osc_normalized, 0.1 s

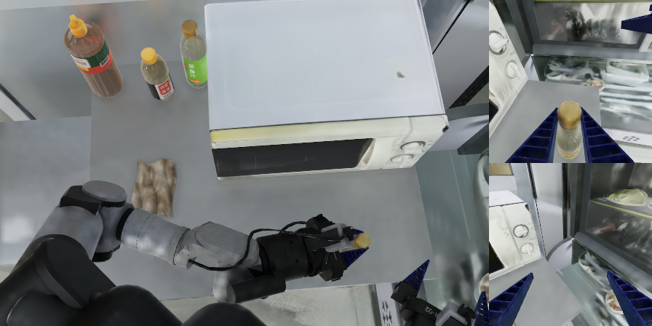R 441 -220 243, 96 15 -24, 16 -99 4, 103. L 413 -60 160, 77 -53 -35, -57 -82 0, 31. Camera 138 9 1124, 24 21 -95, 66 -76 0

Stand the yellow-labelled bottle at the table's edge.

[0.000, 0.000, 0.000, 0.000, 0.000, 0.000, -1.00, 0.001, -0.001, 0.003, 0.000, 0.000, 0.000, -0.06]
